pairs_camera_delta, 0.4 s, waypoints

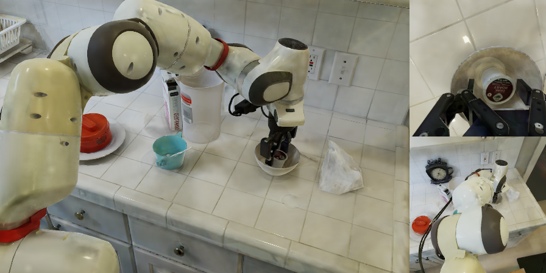R 201 57 1095, 0 78 63, 68 -46 56, 68. Camera 771, 0 -78 -62

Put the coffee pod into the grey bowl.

position x=-5 y=-41 z=-51 rotation rx=-0.3 ry=+0.1 rz=+0.1 grip=+2
